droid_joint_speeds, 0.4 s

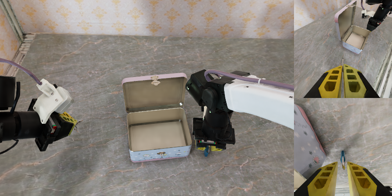R joints 31 100 65 -55 1 34, 256 -149 45, -1 -1 -100, -4 -100 1, 18. L joints -1 49 38 -37 34 32, 232 195 170, 51 -60 -62, -76 -65 0, 0. Camera -98 -19 697, 62 6 -78, 7 -100 -2

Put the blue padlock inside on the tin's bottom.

[0.00, 0.00, 0.00, 0.00, 0.00, 0.00, 0.91, 0.00, 0.00, 0.00, 0.00, 0.00, 0.00, 1.00]
